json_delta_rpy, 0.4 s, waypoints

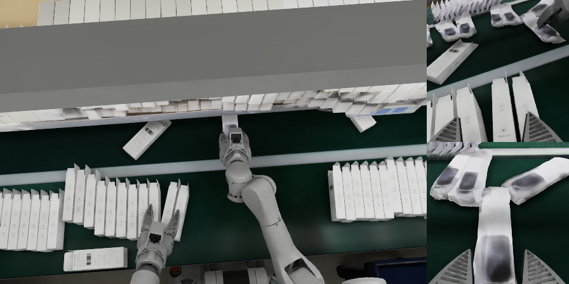R 567 -30 45, 71 -3 -71, -4 -100 0, 60. L 304 220 91, 76 -11 -64, -25 -96 -13, 78. Camera 77 57 1313, 35 -1 -94, -7 -100 -2

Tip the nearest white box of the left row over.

{"right": {"position": {"x": 0.1, "y": 0.0, "z": 0.2}, "grip": 0.51}, "left": {"position": {"x": -0.4, "y": -0.4, "z": -9.4}, "rotation": {"roll": 0.1, "pitch": -0.1, "yaw": -0.3}, "grip": 0.66}}
